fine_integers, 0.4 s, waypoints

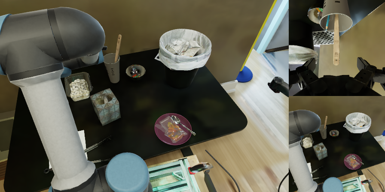R 691 24 290, 44 -77 -47, 87 50 -1, 85. Camera -201 0 866, 64 -15 -75, -23 -97 0
69075,2428,29033,10579,18423,-6439,8490

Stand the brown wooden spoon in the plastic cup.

done
